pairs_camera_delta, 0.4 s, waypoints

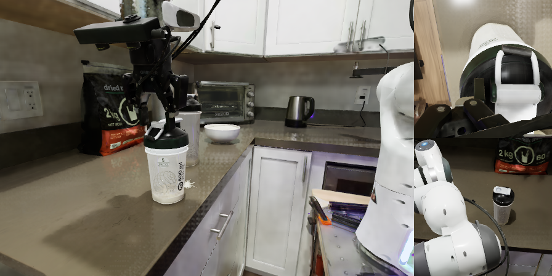R -101 -28 435, 1 94 34, -90 -15 41, 62. Camera 245, 1 -97 -23

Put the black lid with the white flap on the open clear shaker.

position x=+2 y=-60 z=-22 rotation rx=+0.0 ry=+0.3 rz=-0.7 grip=-1
